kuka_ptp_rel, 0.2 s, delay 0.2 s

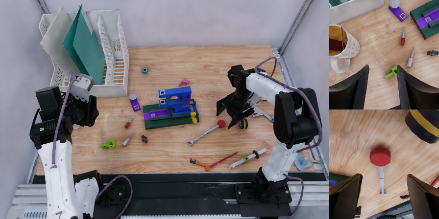R joints 12 103 71 -58 -2 71, 291 -202 55, -2 3 -100, -85 -52 0, 66. L joints 16 44 56 -51 28 24, 229 302 238, 78 -26 -57, -34 -94 -4, 37. Camera -200 51 920, 53 0 -85, -1 -100 -1

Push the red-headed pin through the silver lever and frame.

R: PTP_REL {A1 -0.16, A2 0.63, A3 -0.60, A4 0.80, A5 -0.08, A6 -0.16}
R: GRIP(66.2)
L: GRIP(35.8)
